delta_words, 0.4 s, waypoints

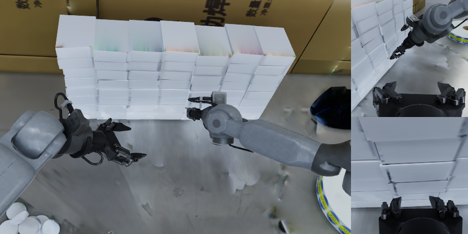R 226 946 744, -7 74 67, 99 0 10, 63. L 15 774 488, 70 58 42, 51 0 -86, 89. Camera 1010, 12 79 60, 99 -15 0

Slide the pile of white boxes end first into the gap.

R up 41 near 14 tipaway 0 close 1 L right 0 tipaway 0
